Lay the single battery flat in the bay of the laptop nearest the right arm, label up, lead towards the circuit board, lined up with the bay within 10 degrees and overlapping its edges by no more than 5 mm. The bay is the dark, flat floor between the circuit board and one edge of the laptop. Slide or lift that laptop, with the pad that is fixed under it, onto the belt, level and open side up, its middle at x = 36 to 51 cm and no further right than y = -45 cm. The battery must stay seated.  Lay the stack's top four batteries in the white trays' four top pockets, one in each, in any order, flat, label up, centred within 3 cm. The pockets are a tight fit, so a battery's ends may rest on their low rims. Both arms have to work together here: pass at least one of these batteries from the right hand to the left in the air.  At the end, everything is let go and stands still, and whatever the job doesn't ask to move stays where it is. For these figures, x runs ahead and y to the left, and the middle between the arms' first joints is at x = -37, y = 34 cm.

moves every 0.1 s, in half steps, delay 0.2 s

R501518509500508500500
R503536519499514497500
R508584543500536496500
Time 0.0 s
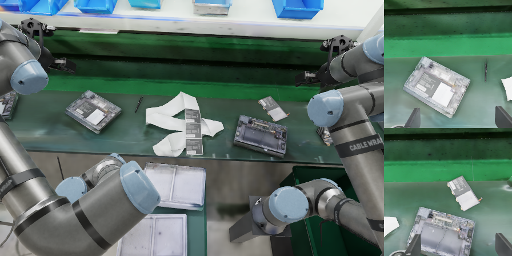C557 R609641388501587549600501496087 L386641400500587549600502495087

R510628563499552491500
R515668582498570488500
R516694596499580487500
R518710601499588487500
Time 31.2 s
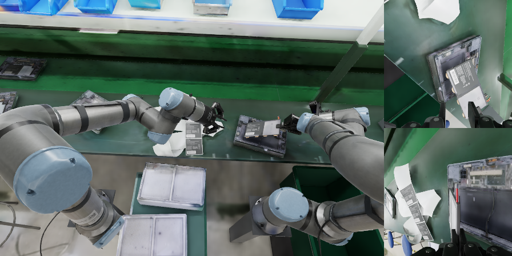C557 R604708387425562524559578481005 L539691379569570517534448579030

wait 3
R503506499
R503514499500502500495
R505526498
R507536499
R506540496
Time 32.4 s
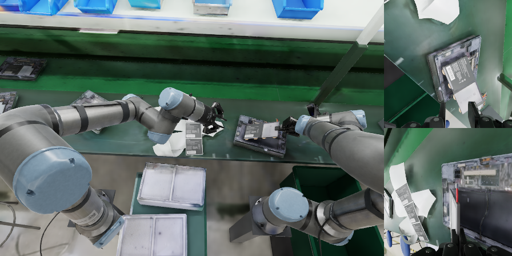C557 R605713387425562524559578481005 L539691379569570517534448579030

R501508498
R505510498500502500514
R510514496
R521530491500502500505
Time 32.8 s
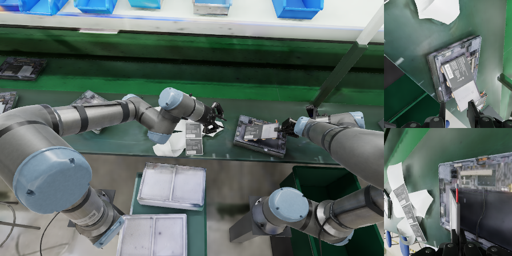C557 R605715387425562524559578481005 L539691379569570517534448579030

R529544488500500500505
R534560486
R539570486500500500493
R536574487
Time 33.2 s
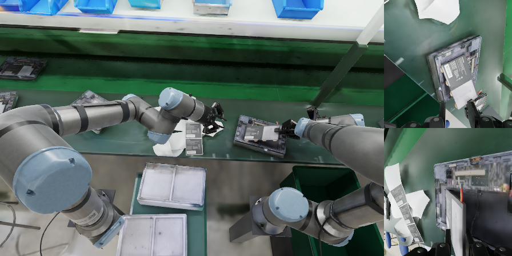C557 R607719386426562525559578480013 L539691379569570517534448579030

R531576489
R525570491
R518564493
R518544493
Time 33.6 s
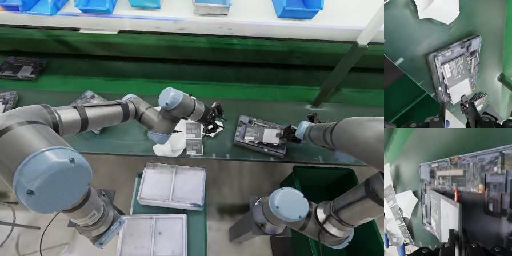C557 R612727385426562525559578481012 L539691379569570517534448579030

R521524491
R531504489
R541488485
R549460486500502500500
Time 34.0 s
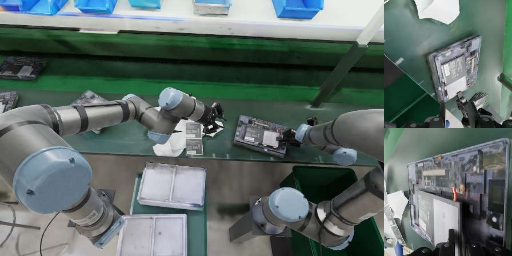C557 R614732384426562525559578480012 L539691379569570517534448579030

R554436486500504500500
R579428488502526501500
R601426486502546501500
R633442489504574502506
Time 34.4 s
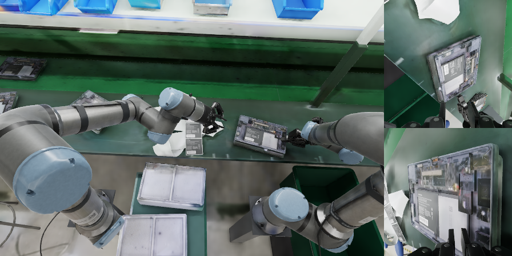C557 R620728382426562526558578479012 L539691379569570517534448579030

R659456489504598502506
R675472487504614502508
R686478487506624502508
R691482485506628502506
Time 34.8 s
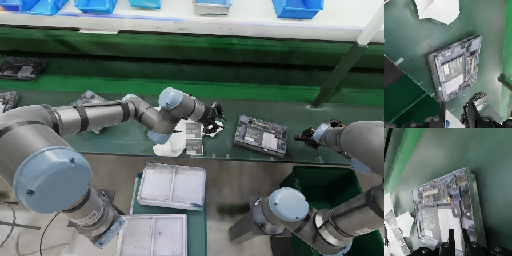C557 R636722381438562549549579463016 L539691379569570517534448579030

R692484483506630502505
R692484481507630503506
R695484480507632503505
R695486480507630503506
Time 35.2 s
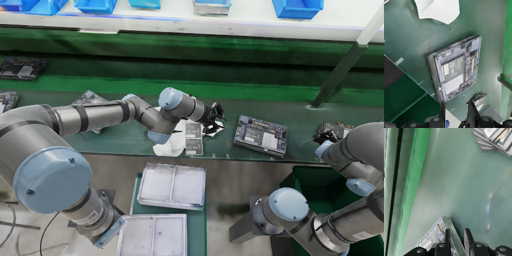C557 R660720380472561574524579444021 L539691379569570517534448579030

R693488480507628503505
R687500484507612503500
R677514488508596501500
R656532495506568500500
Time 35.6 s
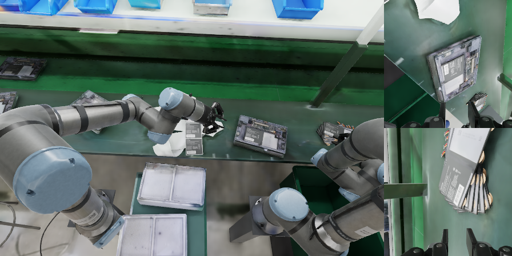C557 R683720378514560579492580441026 L539691379569570517534448579030

R638546502506546500500
R607546504504526500500
R581542504502514501500
R551530502502506501500
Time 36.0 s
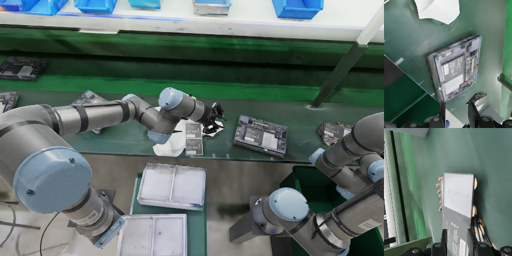C557 R701724378534558574476581447027 L539691379569570517534448579030

R530518502
R515510500
R508504501
R504500500
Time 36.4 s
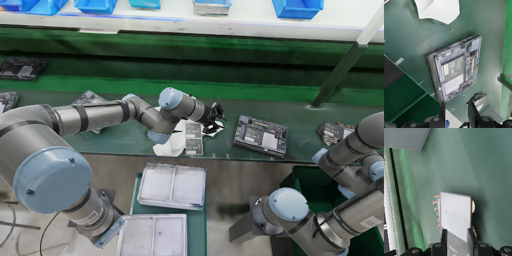C557 R707727378536558573474582448027 L539691379569570517534448579030

hold
hold
hold
hold
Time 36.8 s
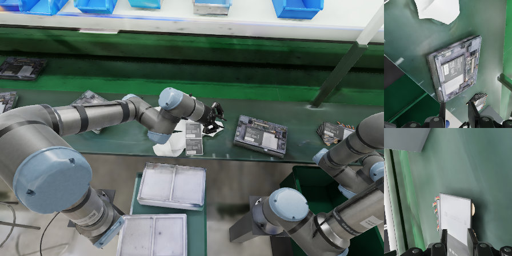C557 R708727378536558573474582449027 L539691379569570517534448579030

hold
R504512500
R511524500
R523546501
R534564501
R536560513
R534552523
R530536532
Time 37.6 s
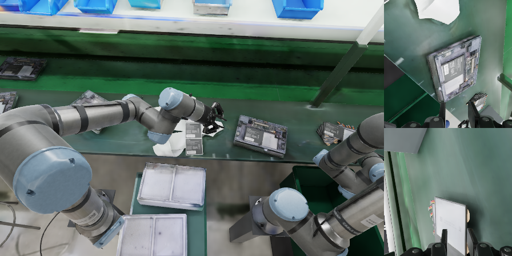C557 R710732378536558573474582449027 L539691379569570517534448579030

R526522537
R518514529
R513508521
R506504511498502499473
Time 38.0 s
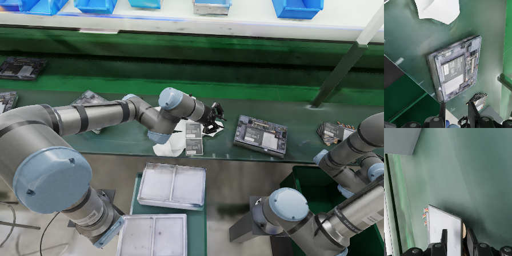C557 R715737382536557573474582449027 L539691379569570517534448579030

R503502508498502499473
R503486508500502500473
R504468510
R509444519500500500483
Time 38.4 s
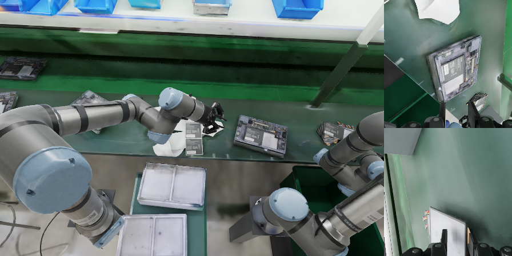C557 R715737383537558573474582448016 L539691379569570517534448579030

R514428528500500500486
R519416538500500500488
R524412547500500500490
R519396538500500500492
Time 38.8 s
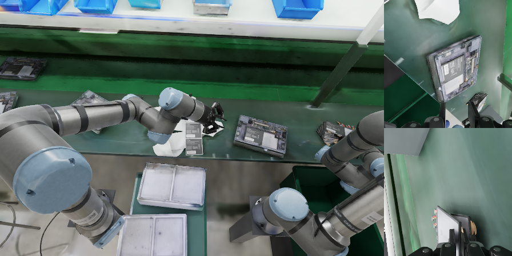C557 R717731386537558573474582448008 L539691379569570517534448579030

R514384530500500500494
R479384519500500500495
R445388512498500499495
R394408509496498500495
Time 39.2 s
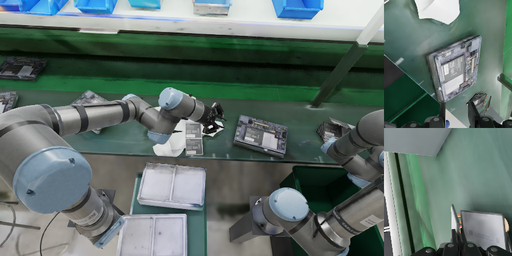C557 R718718390536558573474581448005 L539691379569570517534448579030

R352430507492496503495
R315454506488492503495
R293472506484490506495
R280484507482490506495
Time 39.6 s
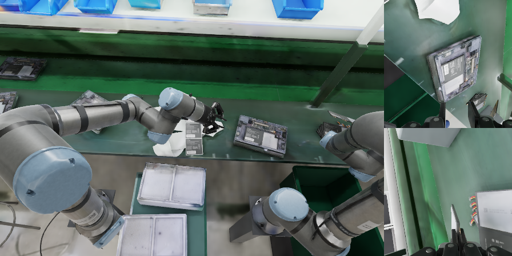C557 R705708391535560572474580446005 L539691379569570517534448579030

R274492506482488507495
R270496505480488507495 L502500505501498503500
R269498502480488507495 L503502512502494505500
R269500502480488507495 L510508528503484512500
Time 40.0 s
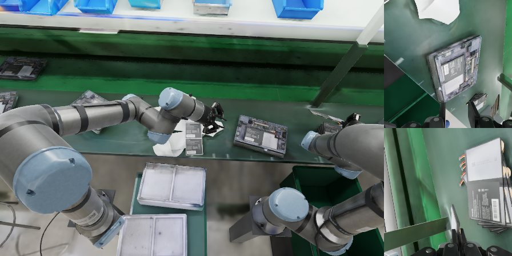C557 R678705393530566569474575439005 L539691379569570517534448579030

R271500503481488505495 L515512541505476519500
R271500503481488505495 L519516553505470524500
R271500503481488505495 L522518561507464529500
R271500503482488506495 L522518566507462529500
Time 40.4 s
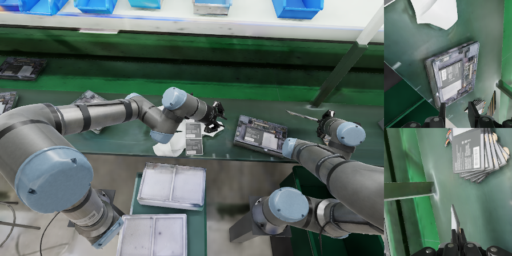C557 R650705394524573564476569432005 L540692382563574522531449580030

R273500504482488506495 L523518568508460532500
R273498504482488506495 L522518566507462529500
R273498504482488506495 L521518563507464529500
R270494505482488506495 L518514551506472522500
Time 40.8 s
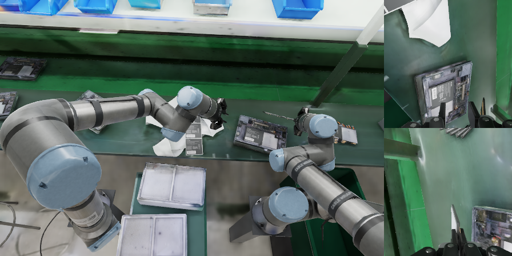C557 R622705395519578559477562425005 L543695390549580534524450583030

R269492507482488506495 L514510539506478518500
R283492504482488506495 L509506525503486512500
R299494504482490506495 L505504515501492507500
R340496504488492503495 L503502508
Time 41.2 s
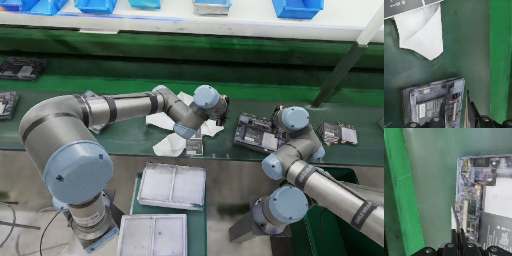C557 R594705396514583554480555419005 L545696396537584541519450585030

R376498502490494502495
R419498501493496501495
R452498501
R474498500
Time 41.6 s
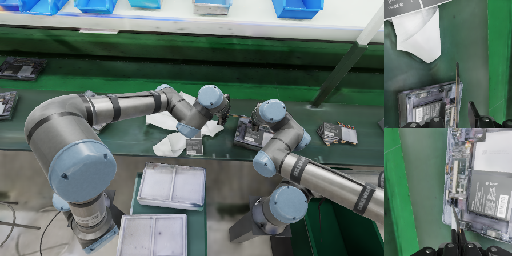C557 R576705396511586549482550416005 L545697397535584541519450585030

R487500501
R493500501
R496500500
hold
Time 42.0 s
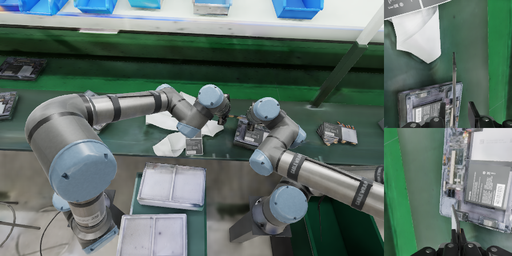C557 R573705396511587548482549415005 L545697397535584541519451585030

hold
hold
hold
hold
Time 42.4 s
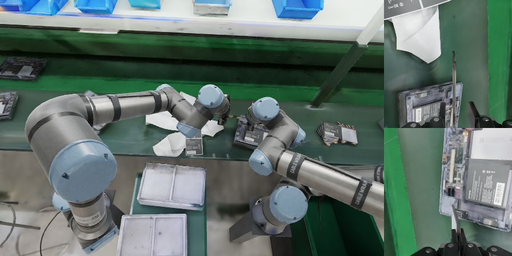C557 R572705396510587548482549415005 L545697397535584541519451585030

L504512506
L511524511
L516540518
L520550524
L521550526
L520548526
L515536521502500501492
